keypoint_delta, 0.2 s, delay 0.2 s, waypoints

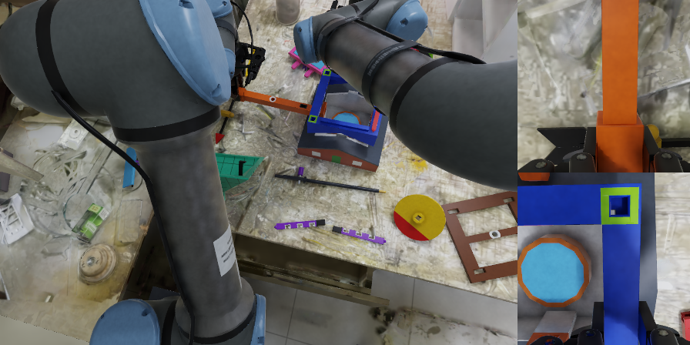R 158 737 582, 0 100 -5, 31 5 95, 23. L -164 803 609, 0 100 0, -32 0 -95, 29. Camera 885, -12 91 40, 99 13 0

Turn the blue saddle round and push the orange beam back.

R502506500507501520493499477 L499500501511500526492500470
